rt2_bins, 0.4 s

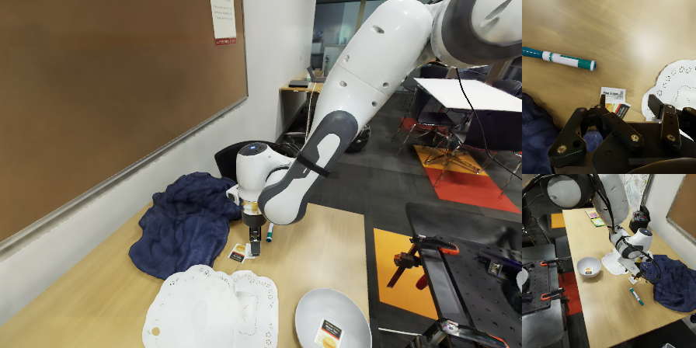R 638 -51 65, 1 2 -100, -36 93 1, 72. Camera 473 353 633, 27 -78 -56, -95 -32 -2

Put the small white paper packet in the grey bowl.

0 129 128 126 128 127 128 45
